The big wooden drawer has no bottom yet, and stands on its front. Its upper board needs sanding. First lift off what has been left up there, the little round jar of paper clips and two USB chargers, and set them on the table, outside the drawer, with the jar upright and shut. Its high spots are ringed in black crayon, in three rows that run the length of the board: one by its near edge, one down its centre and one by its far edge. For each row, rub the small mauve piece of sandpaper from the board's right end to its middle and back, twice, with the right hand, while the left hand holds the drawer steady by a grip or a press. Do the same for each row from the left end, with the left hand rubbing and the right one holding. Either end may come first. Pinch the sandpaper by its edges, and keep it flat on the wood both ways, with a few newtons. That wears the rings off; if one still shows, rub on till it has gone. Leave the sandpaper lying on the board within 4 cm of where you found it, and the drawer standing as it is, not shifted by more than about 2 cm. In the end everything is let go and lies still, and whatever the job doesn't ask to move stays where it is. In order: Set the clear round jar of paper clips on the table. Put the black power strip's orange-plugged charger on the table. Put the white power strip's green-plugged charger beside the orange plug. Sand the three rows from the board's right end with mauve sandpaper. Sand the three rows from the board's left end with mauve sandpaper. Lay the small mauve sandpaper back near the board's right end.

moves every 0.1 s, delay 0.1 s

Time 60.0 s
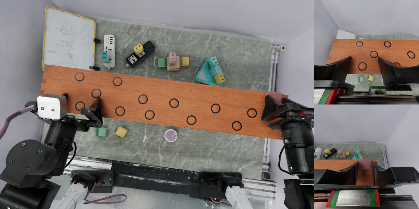C586 R585620262513534593599498487043 L450620265511534593599500488092

R520553477477505493490 L494565478472501510500
R520553477476506494490 L493566478472501510500
R520553477476506494490 L492565478472501510500
R520553477476506494490 L492565479472501510500
R520553477476506494490 L493565478472501510500
R501551479478500502490 L494566478472501510500
R482550481480494511490 L494566478472501510500
R475549481480493511490 L494566478472501510500
R470549482480493509490 L493565478472501510500
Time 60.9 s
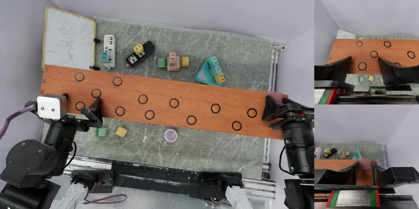C586 R585620262513534593599499487043 L450620265511534593599500488092

R464549483480493507490 L492566479472501510500
R461548484480493505490 L492565479472501510500
R464548485480495504490 L493566478472501510500
R468548486480497502490 L494566478472501510500
R468547487481498501490 L494565478472501510500
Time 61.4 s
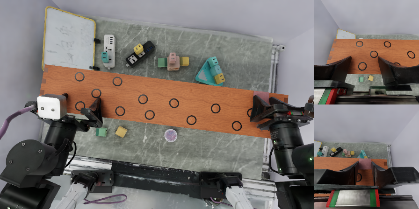C586 R574620262506534594600501493044 L450620265511534593599500488092

R469544487482499501490 L493566478472501510500
R470542489482499501490 L493566478472501510500
R471542490483500501490 L493566479472501510500
R470541491483499500490 L493565478472501510500
R469541490483499500490 L493565478472501510500
